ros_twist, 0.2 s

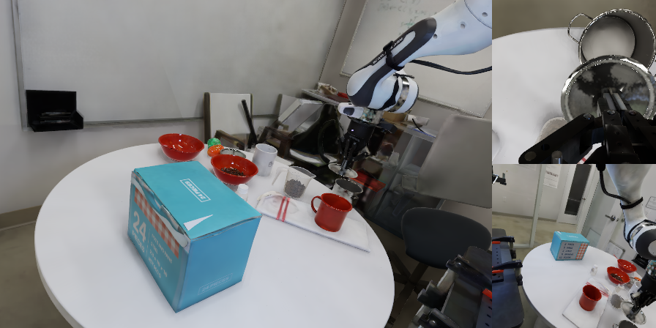R 566 -415 136, 1 -1 -100, -97 24 -1, 2. Camera 247 500 464, 57 -72 -41, -69 -68 23

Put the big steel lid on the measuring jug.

twist: {linear: {x: 0.093, y: 0.105, z: 0.022}, angular: {x: 0.00, y: 0.00, z: -0.20}}
gripper: {position: 0.000}
